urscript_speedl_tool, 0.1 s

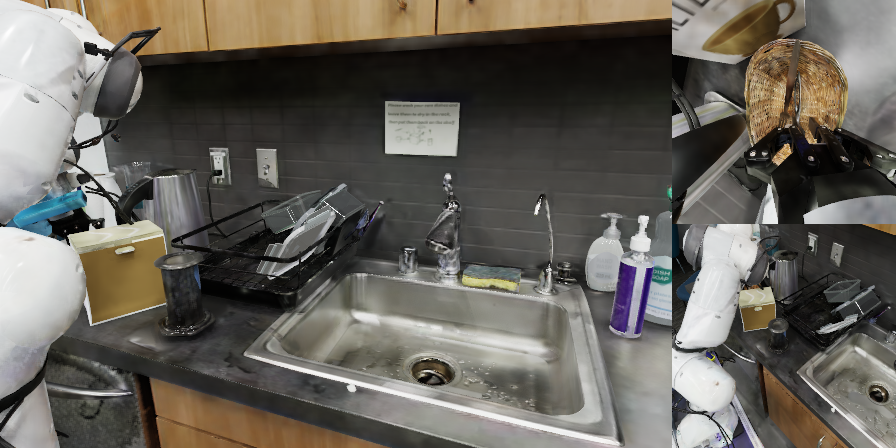R -600 375 979, 23 97 11, -93 25 -26, 28. Camera 422, -1 29 96, 100 2 0

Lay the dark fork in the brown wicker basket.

speedl(in_tool([0.000, 0.000, 0.000, 0.00, 0.00, 0.00]), a=5)
rq_move(175)
